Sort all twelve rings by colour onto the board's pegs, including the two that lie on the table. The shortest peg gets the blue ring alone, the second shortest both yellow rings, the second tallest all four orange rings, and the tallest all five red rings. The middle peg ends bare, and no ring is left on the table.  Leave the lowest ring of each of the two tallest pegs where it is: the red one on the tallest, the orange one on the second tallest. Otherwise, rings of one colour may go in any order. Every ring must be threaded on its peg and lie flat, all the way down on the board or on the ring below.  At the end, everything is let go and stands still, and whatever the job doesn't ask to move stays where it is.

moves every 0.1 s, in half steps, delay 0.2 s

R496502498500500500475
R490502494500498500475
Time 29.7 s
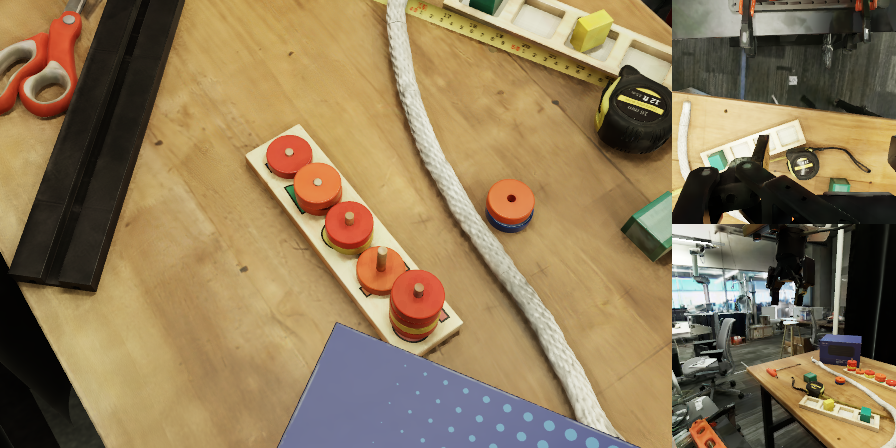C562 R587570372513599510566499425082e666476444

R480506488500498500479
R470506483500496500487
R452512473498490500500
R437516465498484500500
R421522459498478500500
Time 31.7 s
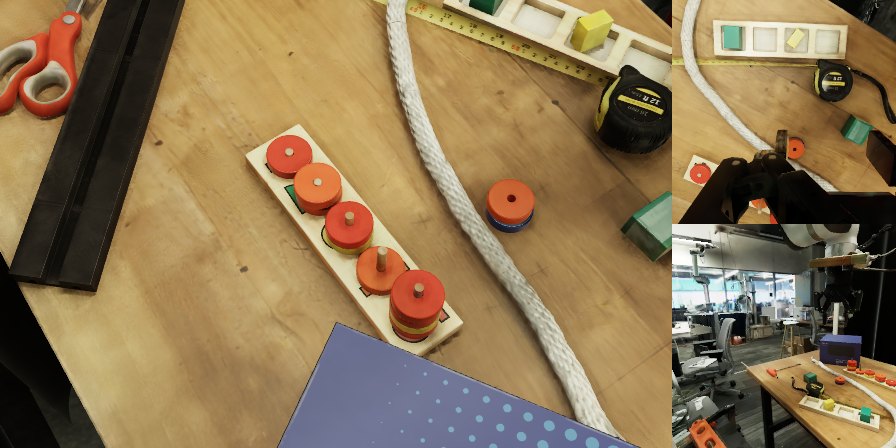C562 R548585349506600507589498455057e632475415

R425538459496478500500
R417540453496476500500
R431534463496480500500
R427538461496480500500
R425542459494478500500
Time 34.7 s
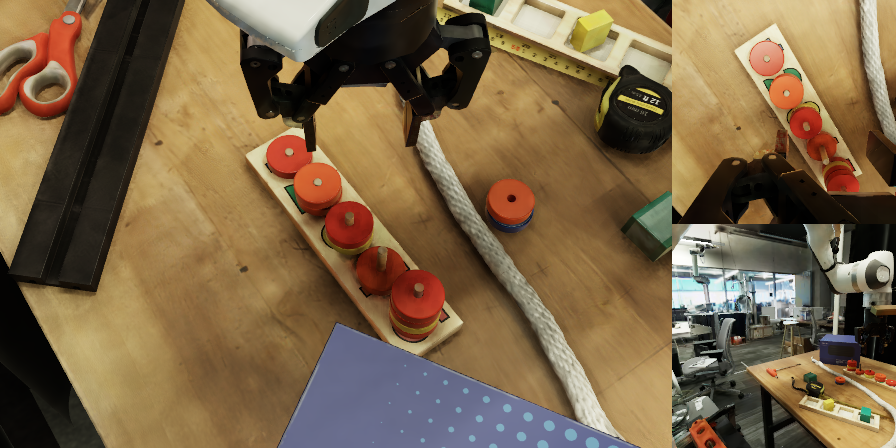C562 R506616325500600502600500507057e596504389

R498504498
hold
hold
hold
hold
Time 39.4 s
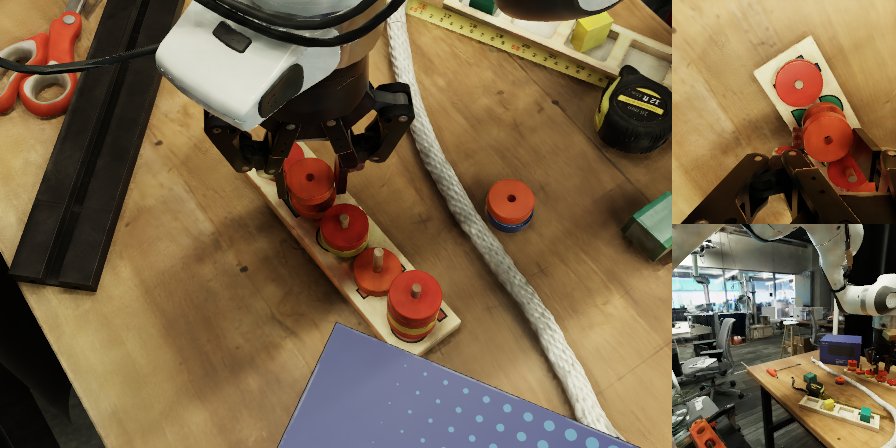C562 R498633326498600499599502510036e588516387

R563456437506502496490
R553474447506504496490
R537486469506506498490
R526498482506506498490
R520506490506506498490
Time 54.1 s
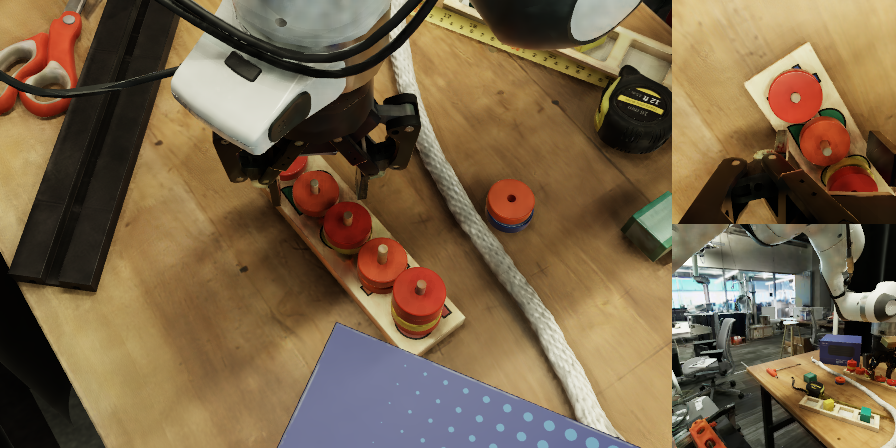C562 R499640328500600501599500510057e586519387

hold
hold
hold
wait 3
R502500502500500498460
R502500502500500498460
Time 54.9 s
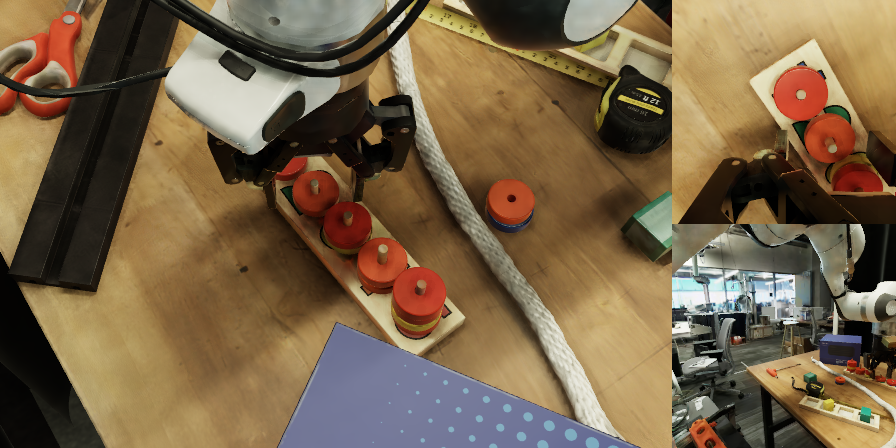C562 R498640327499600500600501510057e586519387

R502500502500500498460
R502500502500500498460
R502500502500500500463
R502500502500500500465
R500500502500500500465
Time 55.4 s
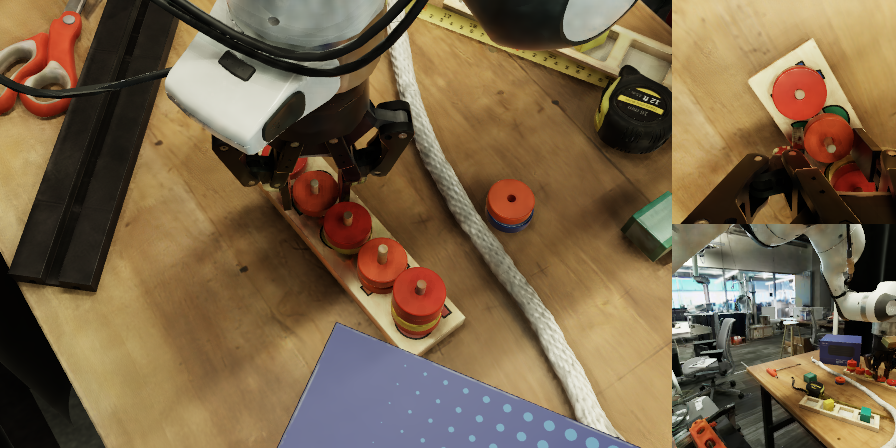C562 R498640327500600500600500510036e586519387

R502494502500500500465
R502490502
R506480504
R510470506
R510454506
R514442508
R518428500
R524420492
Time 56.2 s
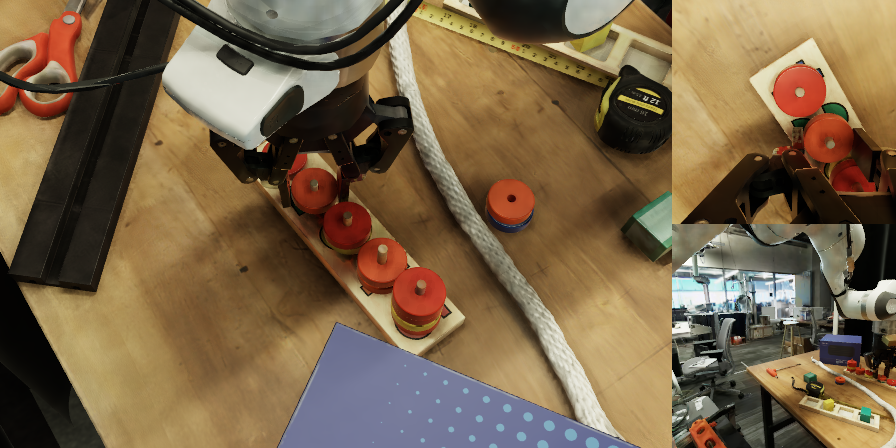C562 R498639327500600500600500510036e586518387

R539426469
R551434447
R553450445
R555470443
R547484449
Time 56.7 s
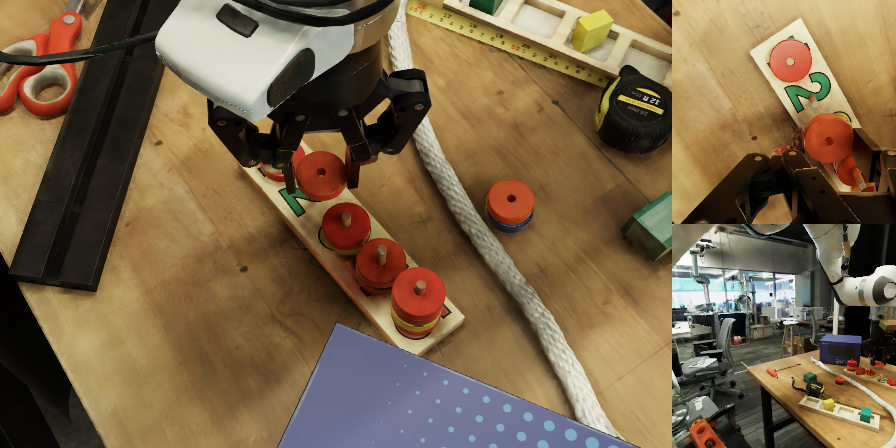C562 R500627324500600499599500511036e589513387

R541492457
R529492470
R522500480
R518506486
R516512488
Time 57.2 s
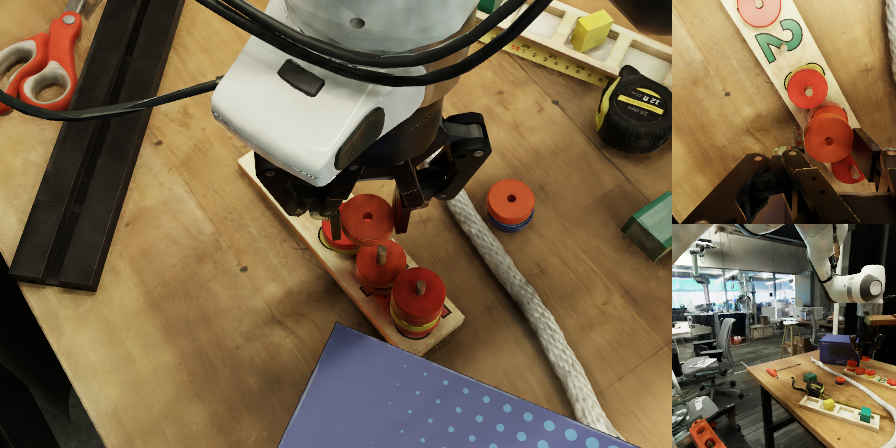C562 R508625313500600499599500512036e593512384

R514514490
R512516492
R510518494
R508516496
R504516496
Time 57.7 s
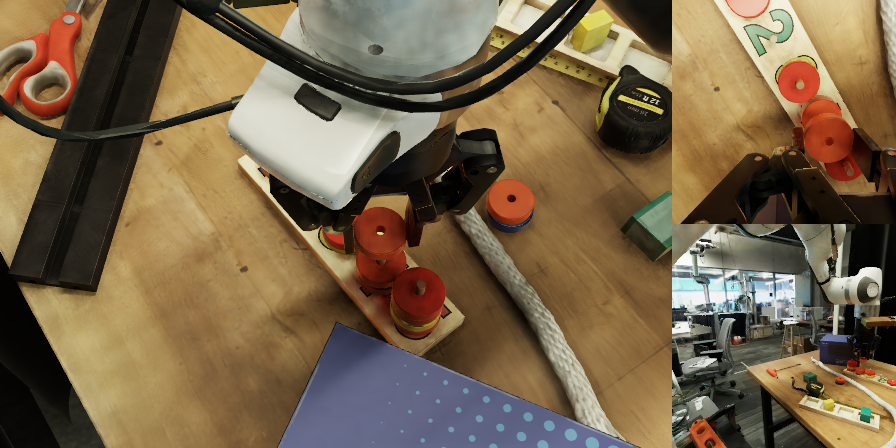C562 R510626312501600500599499512036e593513383

R504514496
R502510496
R502506496500504504490
R500504494500504504490
R500502494500504504490
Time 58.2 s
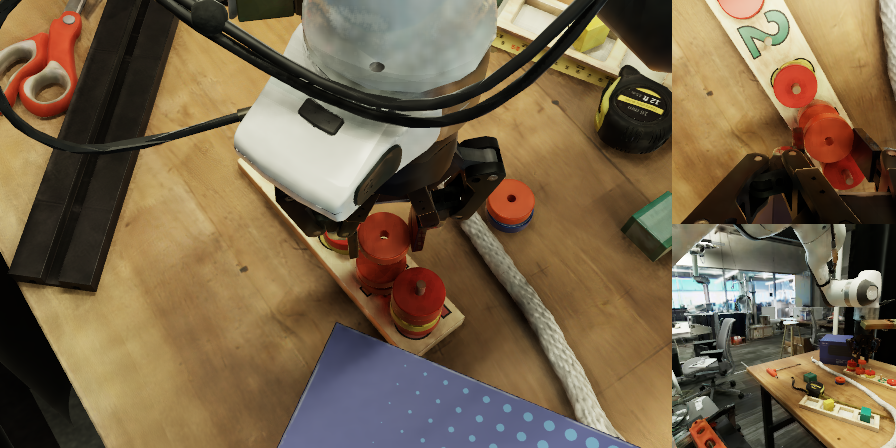C562 R511629312502600501599498512036e593514382

R500502494500504504490
R500502494500504504490
R500502496500504504490
hold
hold
hold
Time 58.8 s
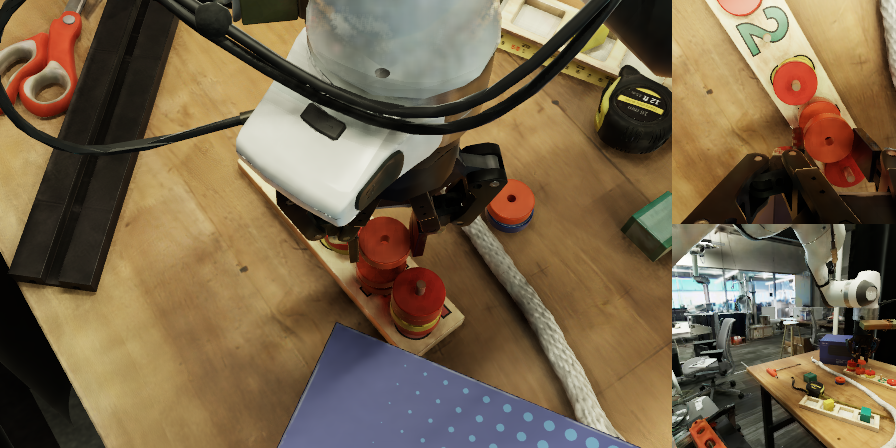C562 R511629311501600500599499511036e593514382

hold
hold
hold
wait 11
R500502498
R498506498
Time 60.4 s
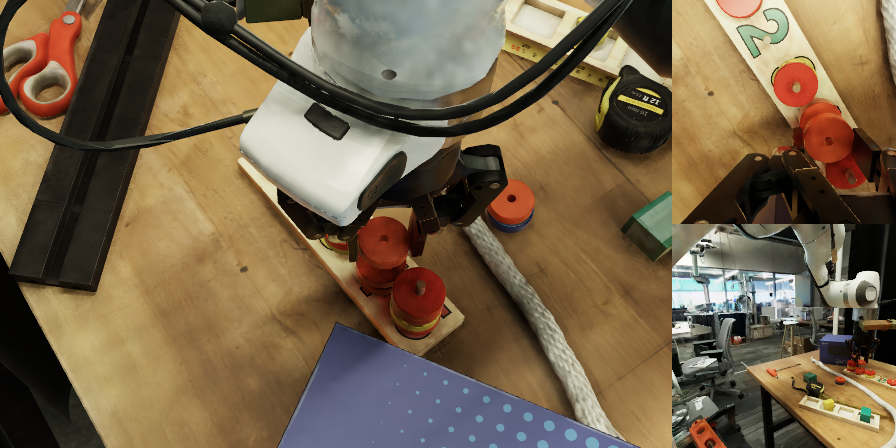C562 R511629311500600501600500510036e593513382

R498506498
R498506498
R498506498
R498506498
R498506498
R498504498
R498504498
R498504498
R498504498
R496504498
R496502496
R496502496
R496500496
R496500496
R496500496
R496500498
hold
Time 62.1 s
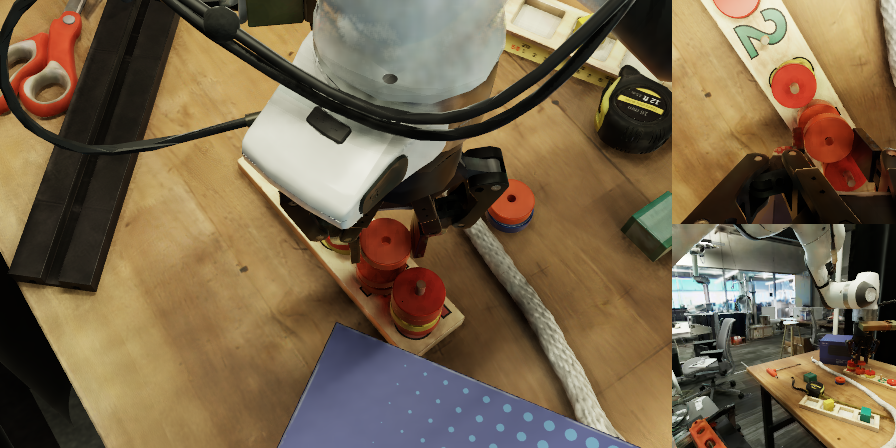C562 R511630311500600501600500510036e593514382

hold
hold
hold
R502500502
R502502502
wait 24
R502500502
R502496502
R502496502
R502496502
R502496502
R502496502
R502496502
R502496502
R502496502
R502496502
R502496502
R502496502
R498492498
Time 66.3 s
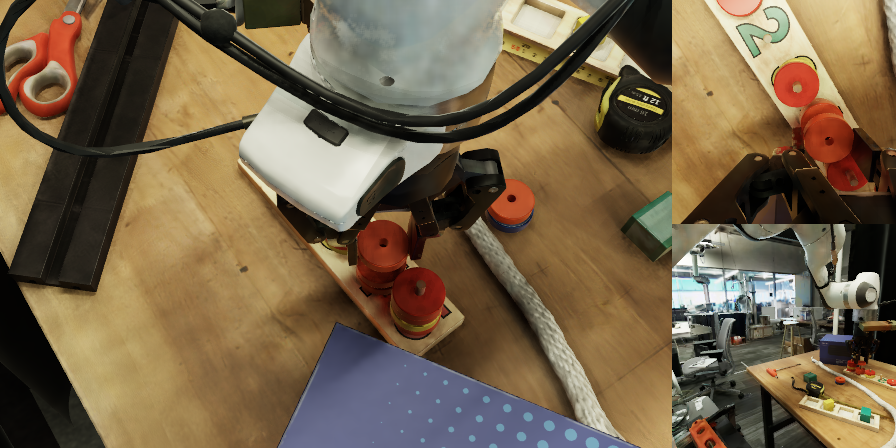C562 R511630311500600501599500510036e593514382

R496488496
R496488496
R496490496
R498494498
hold
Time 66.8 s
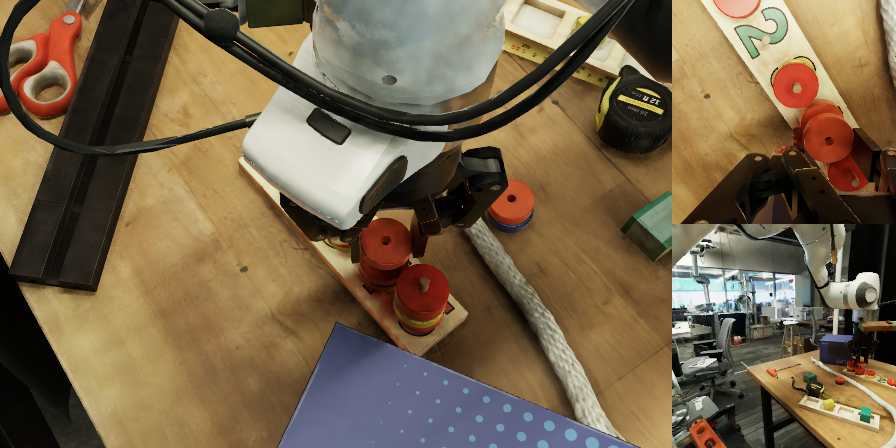C562 R511630312500600501599499510036e593514382

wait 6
R502504500
R502504502
R502504502
hold
hold
hold
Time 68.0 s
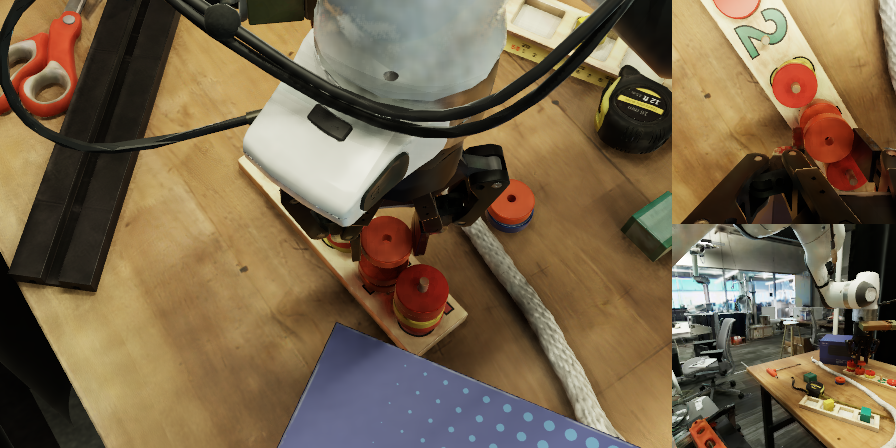C562 R511630312501600501599499510036e593513382

hold
R498502498
R496502498
R496502498
R496502498
R496502496
R496502498
R496502498
R496502498
R496502498
R496502498
R496502498
R498502498
R498504498
R498504498
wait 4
R498502496498500502490
R498506496496500504490
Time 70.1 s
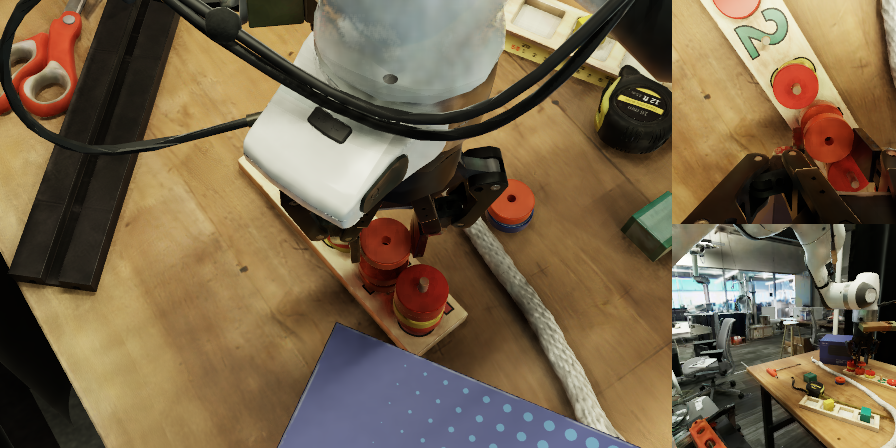C562 R511631312500600501599500510036e593514382

R498512496
R502518500
R506516502
R506516502
R506516502
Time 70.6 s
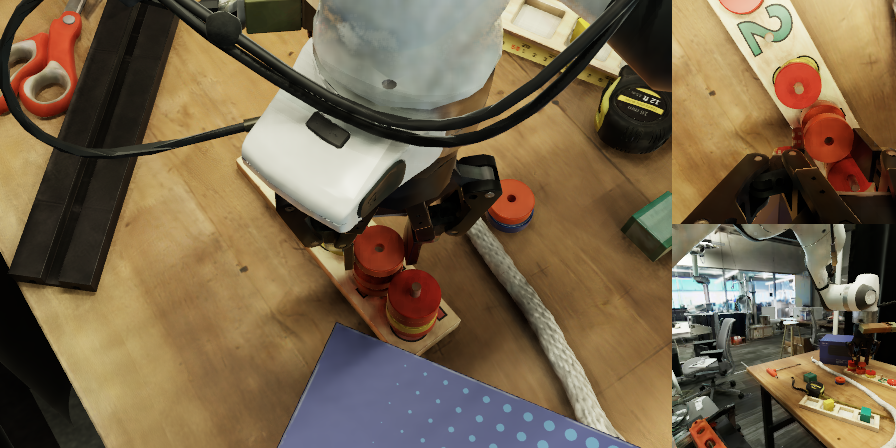C562 R510632311499600499599502510036e592514382

R506512502
R506510502
R506508502502500498490
R506504502
R506502502
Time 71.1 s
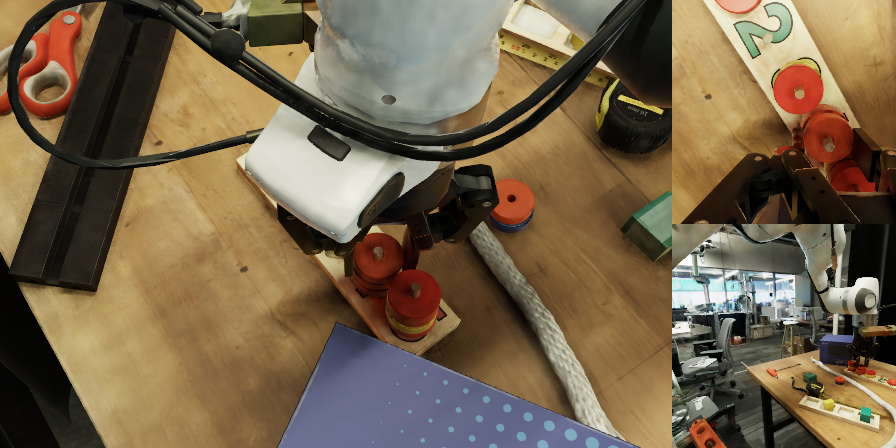C562 R510635311498600499599502510036e592516382

R506500500
R506500500
R506500500
R504500500
R504500500
R504500502
R504500502
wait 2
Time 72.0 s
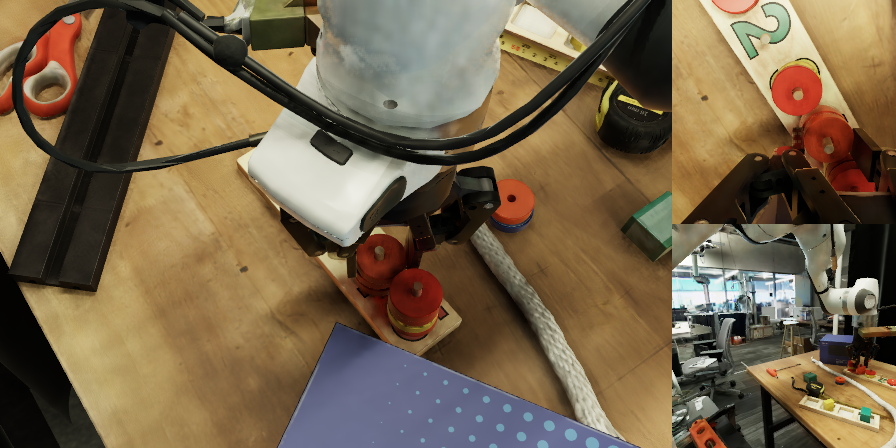C562 R510635311499600499599501510036e592516381

R502498500502500498522
R500498500502500498522
R498494500500500498522
R496490498500500500515
R496482498500500500508
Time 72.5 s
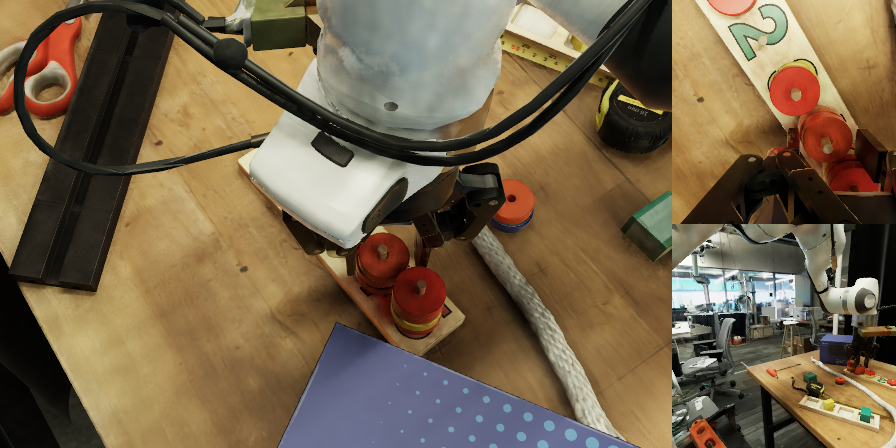C562 R511635311500600500599500510046e592516381

R498474500
R500456496
R504442494
R514438478
R525440464
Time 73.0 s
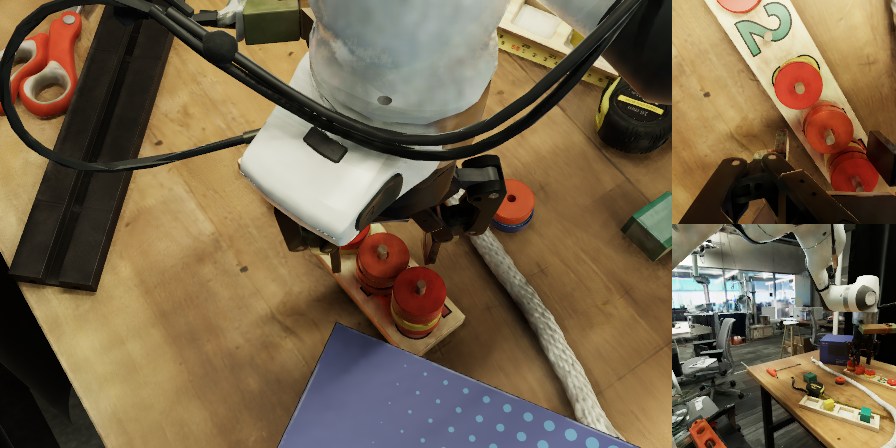C562 R510633311500600501599500511057e592516381

R525456468
R527484468
R524506474
R520514480
R514522490
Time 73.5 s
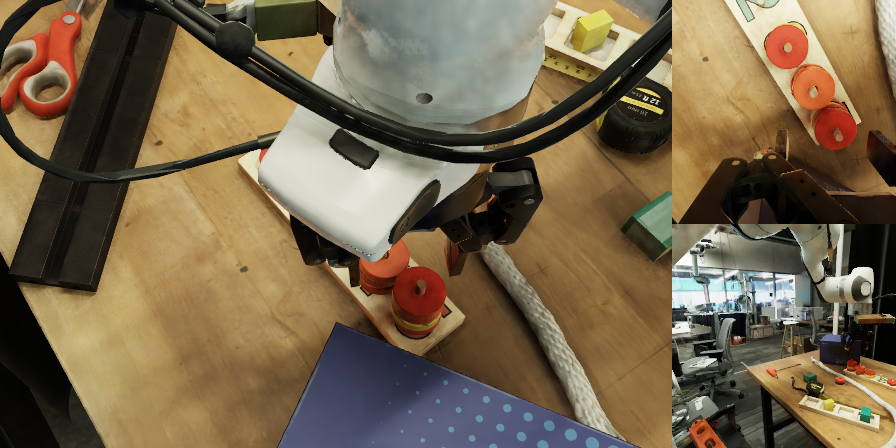C562 R514625304500600500599500512057e594514380

R508526496
R502528500
R498524502498506502500
R498522500496504504500
R496520500496504504500
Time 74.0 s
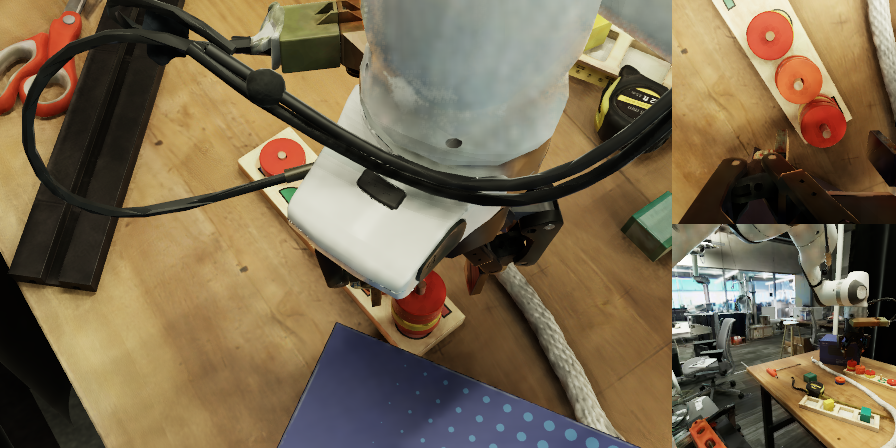C562 R517628303502600502599498512057e595515379

R498518500496504504500
R498518502498504504500
R498516502498504504500
R498512502498504504500
R496508502496504504500
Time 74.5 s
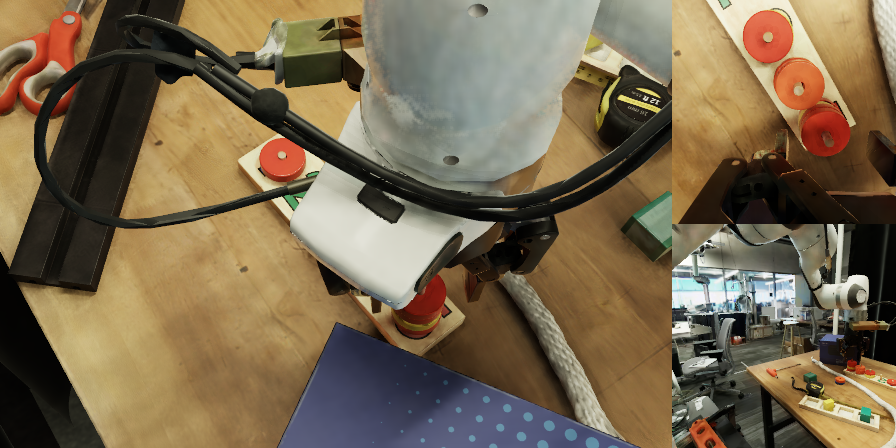C562 R517631303502600502599498512057e594516378

R496504500496504504500
R496504502496504504500
R498504502496504504500
R498504502498504504500
R500502504
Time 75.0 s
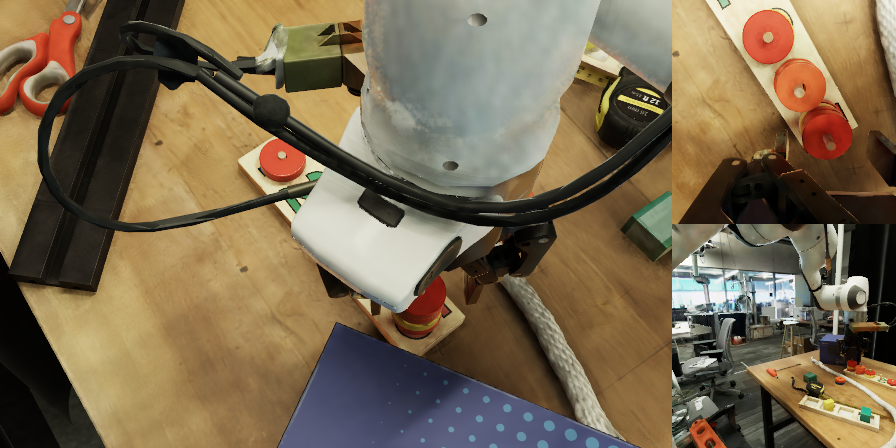C562 R517632303501600501599499512057e594517378

R500498504
R500496504
R500494504
R502492504
R502494504
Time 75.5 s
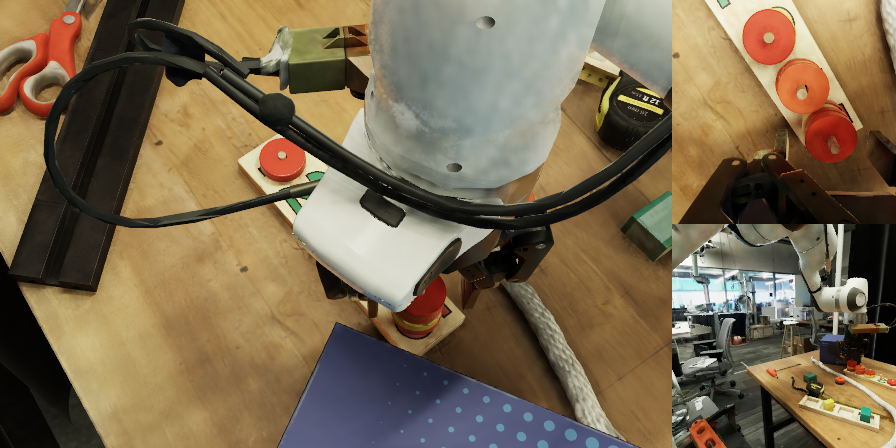C562 R517634303500600500599500510057e594516378

R502494502
hold
hold
hold
hold
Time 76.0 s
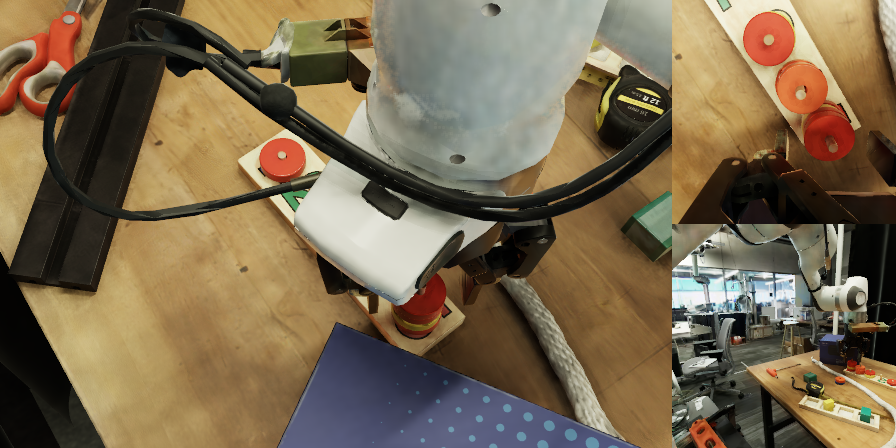C562 R517632303499600500599500510057e594516379

hold
R500502500500500498460
R500500500500500498460
R500500500500500498460
R500500500500500498460
R500500500500500498463
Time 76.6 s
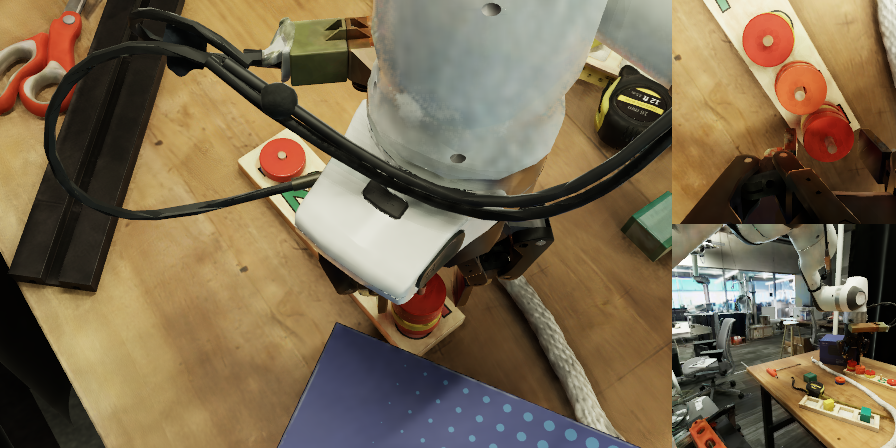C562 R517633303500600500599500510046e594516379

R500502500500500498465
R500502500500500498465
R500496500500500498465
R502492498
R502482498
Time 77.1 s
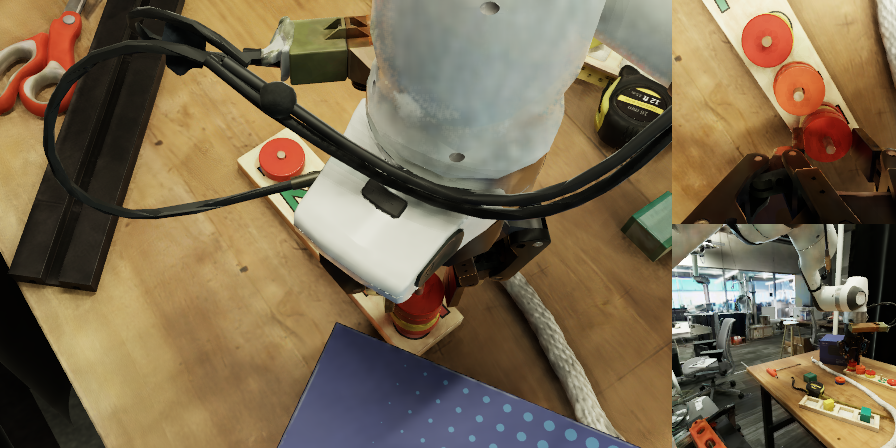C562 R517632304500600501599500510036e594515379

R504472498
R504458498
R506448498
R500450504
R496458508
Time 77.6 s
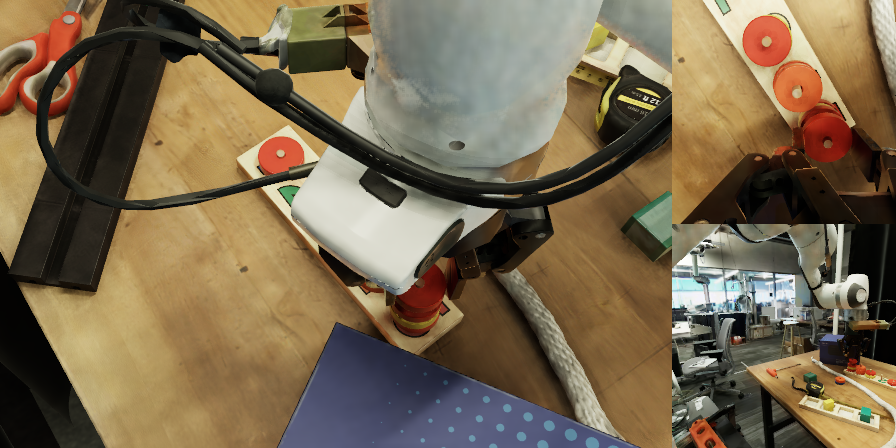C562 R517630304500600501599500510036e595515379

R484478520
R476496528
R473506530
R476512526
R482516518
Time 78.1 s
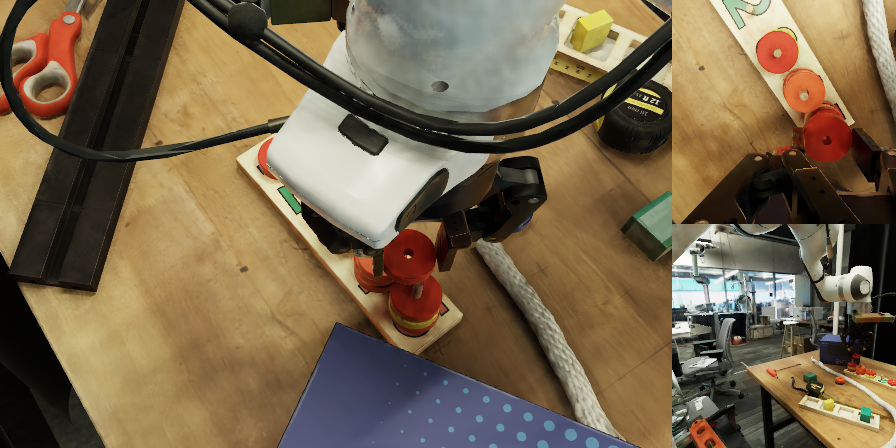C562 R514624307500600501600500509036e595512381

R486518512
R490520506
R492522502
R494524498
R496522496496496502490
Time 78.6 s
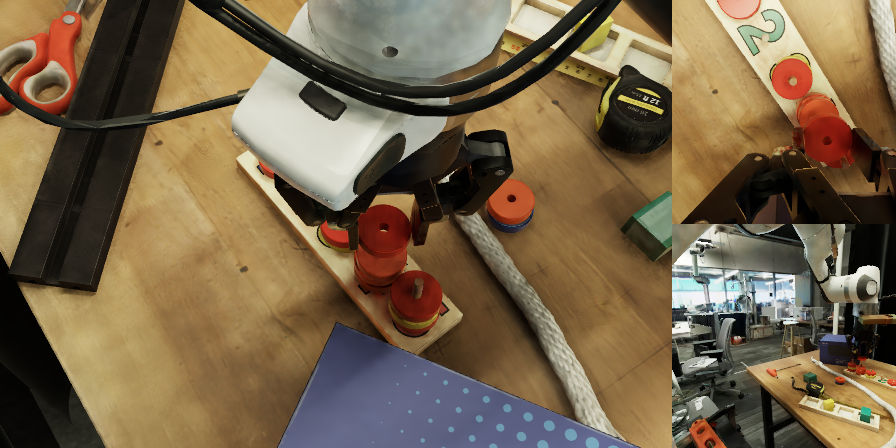C562 R511625312501600502600499508036e593512383

R496522492496496502490
R496522490496496502490
R496518490496496504490
R494514488494496504490
R494512488494496504490
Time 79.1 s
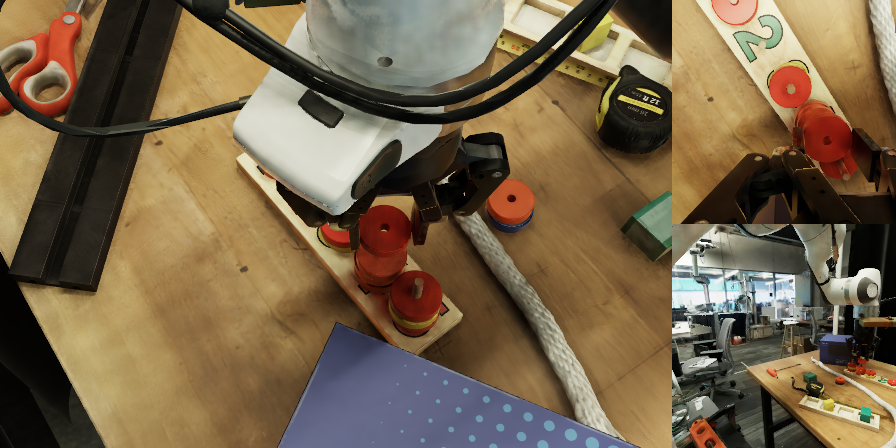C562 R511627313502600502600498508036e593513383

R494510488496496504490
R494510490496496504490
R494510490496496504490
R496508490496496502490
R498506492
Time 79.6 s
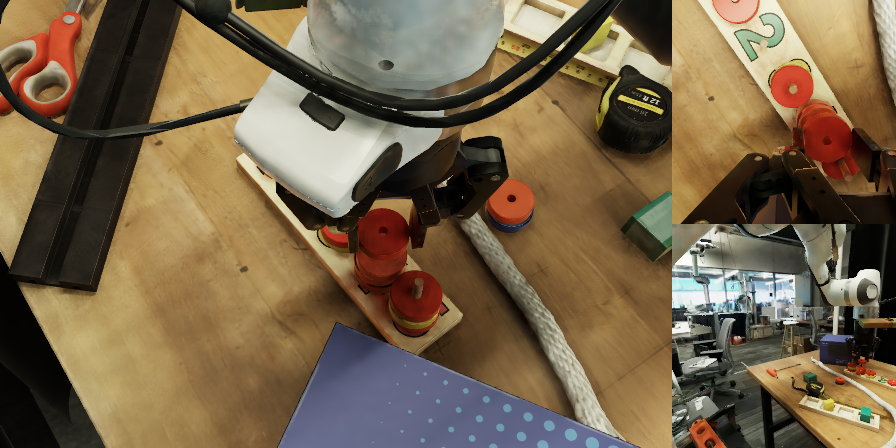C562 R511628312501600502600499508036e593513383

R500504494
R500500496
hold
hold
hold
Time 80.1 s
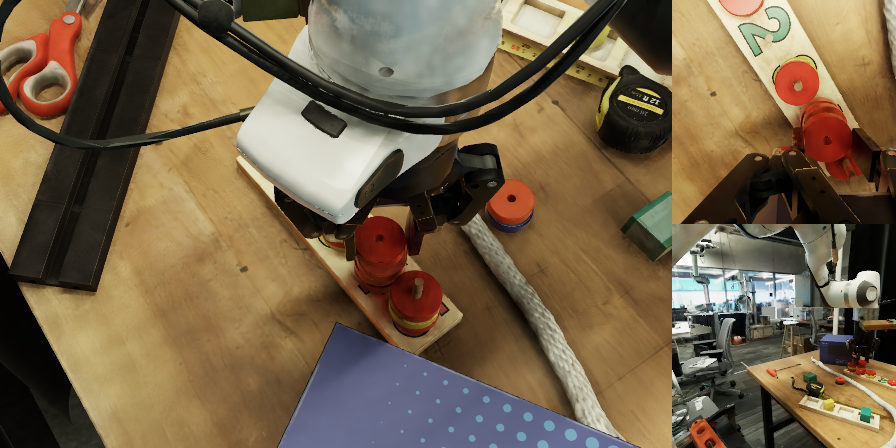C562 R510629312500600500599500510035e592514383

hold
R500502500
R500506504
R500506504
R500506504
R500504502
R500504502
R500504502
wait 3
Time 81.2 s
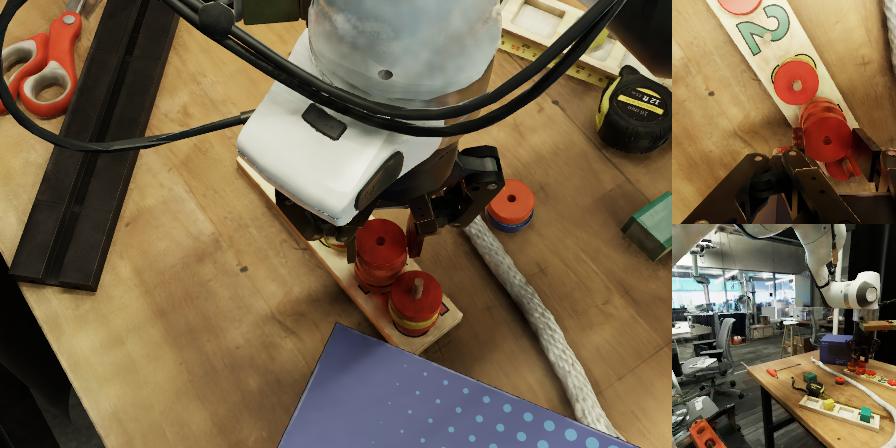C562 R510630311500600500599500510035e592514383

R500500504
R502498504
R502498504
R502498504
R502498504
R502498504
R502498504
R502498504
R502498504
R502498504
R502498504
R502498504
hold
R500494500
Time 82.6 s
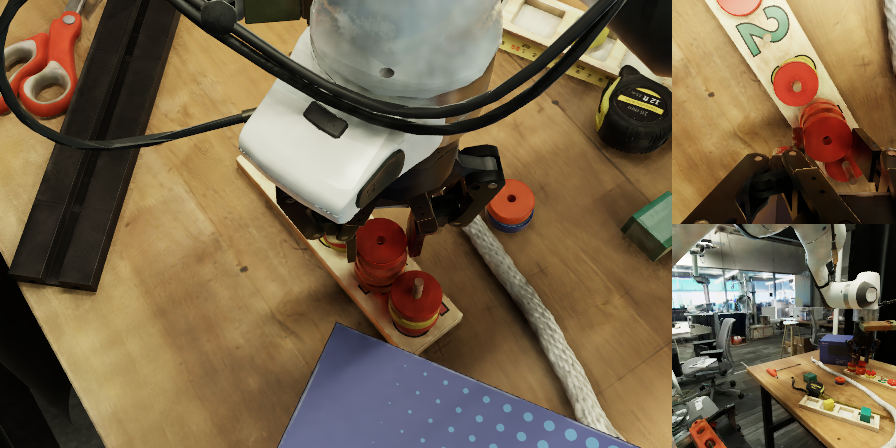C562 R510630312500600500600500510035e592513383

R498494498
R498494498
R500496498
hold
hold
hold
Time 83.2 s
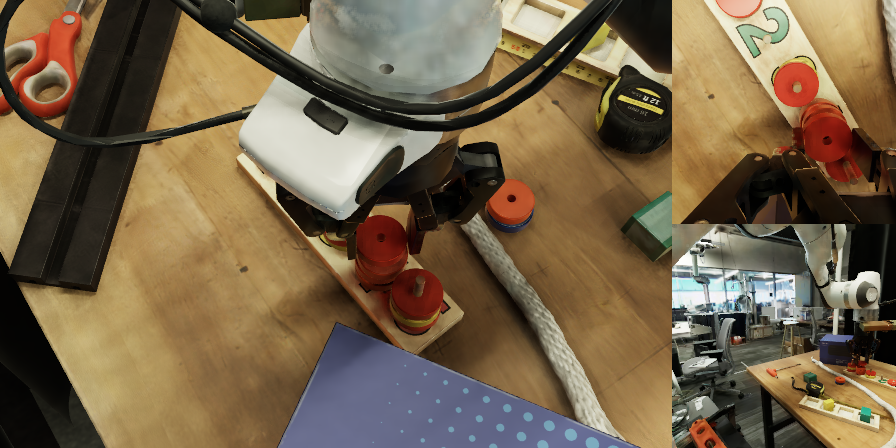C562 R510630312500600500600500510035e592513383

hold
R502502500
R502504500
R502504500
R502504500
hold
hold
hold
hold
R498502498
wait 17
R500504498
R500510498498500502490
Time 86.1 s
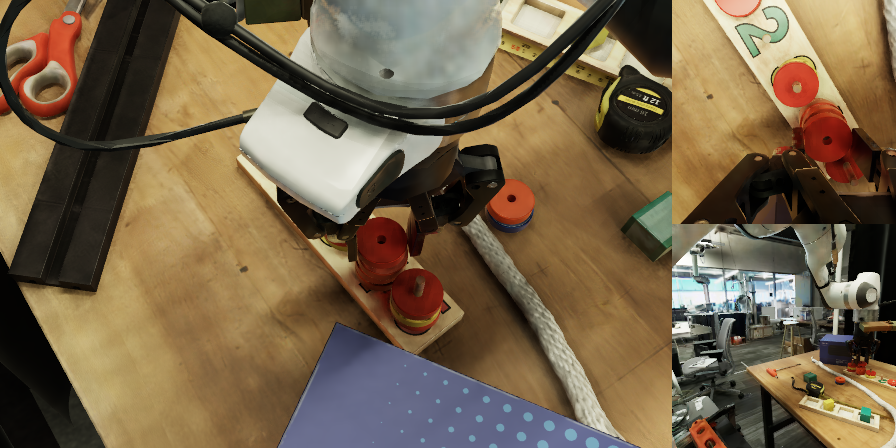C562 R510630312500600500599500510035e592514383

R500512496
R498514494
R500510496
R500508496500500500490
R500504496
R500502496
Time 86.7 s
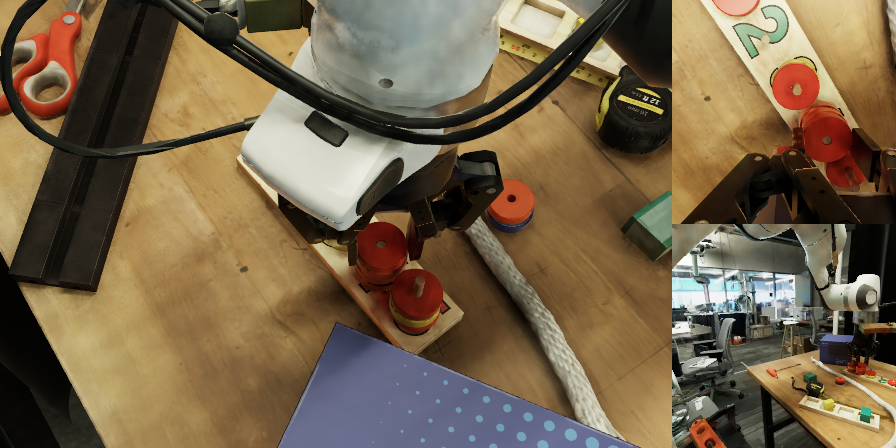C562 R511632312500600500599500510035e592514383

hold
hold
hold
R500500498500500500522
R500498498500500500522
R500494500500500500522
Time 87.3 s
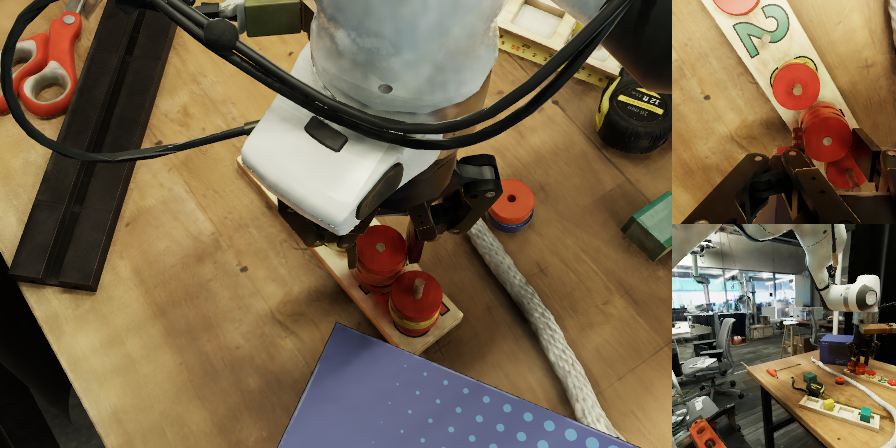C562 R511632312500600500599500510035e592515382

R500490500500500500515
R502480502500500500508
R502472502
R510458494
R518444486
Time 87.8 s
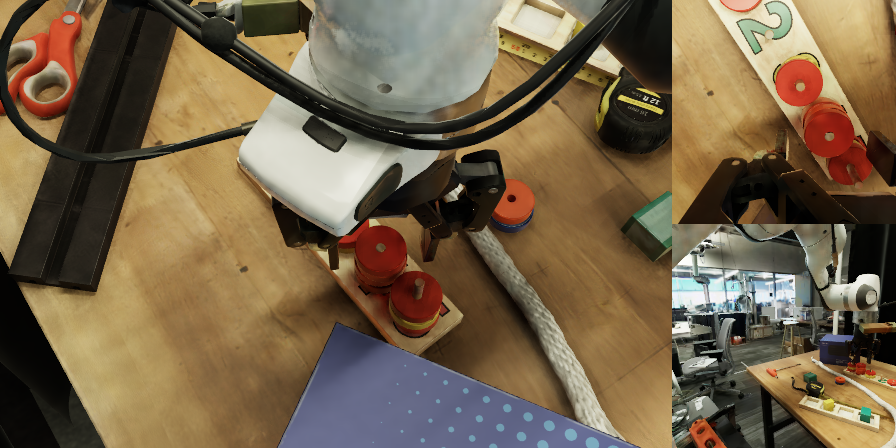C562 R510632311500600499599501510057e592515382

R531452471
R541462457
R535478469
R530506481
R522524494
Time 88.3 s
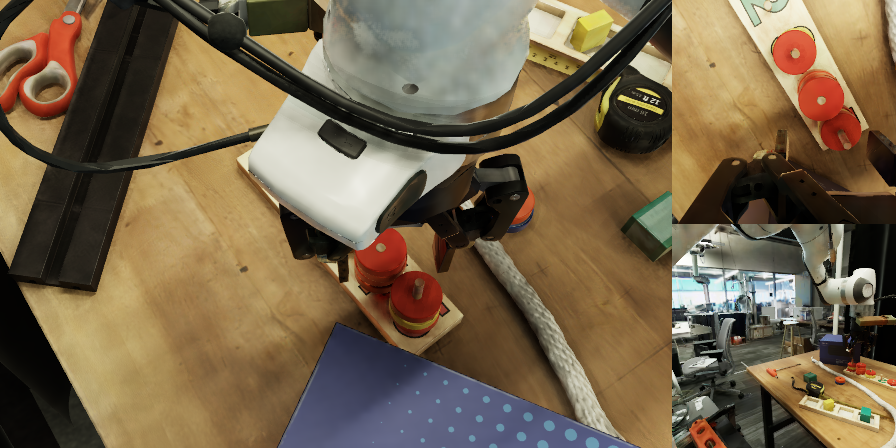C562 R512626306499600499599501512057e594514381

R516526504502506498500
R512532508
R510530508
R508528506
R506524504
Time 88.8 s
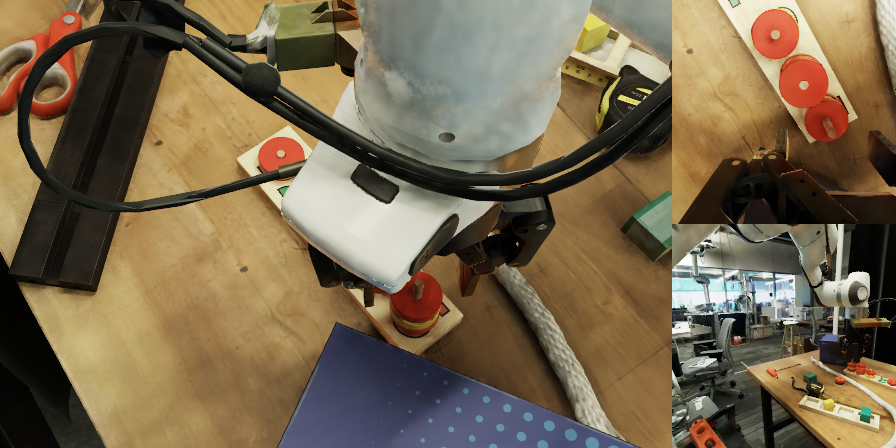C562 R516629303501600500599499512057e594515379

R506520504
R506520506
R506516506
R506516506
R506514506
